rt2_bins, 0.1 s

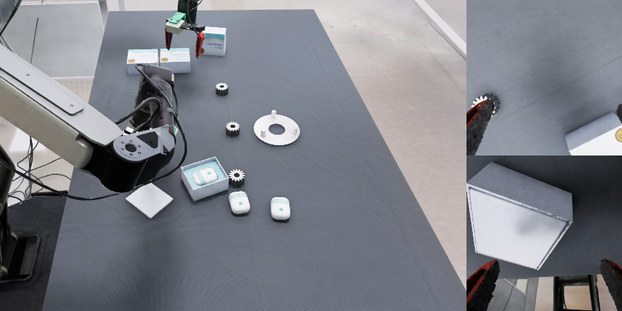R 255 -94 86, -29 26 -92, -39 -91 -13, 75. L 397 209 150, -17 -29 -94, -85 52 0, 99. Camera 369 -921 820, 12 70 -71, 99 -14 4

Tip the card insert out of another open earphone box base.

0 131 128 128 143 123 164 0 128 128 128 128 128 128 0
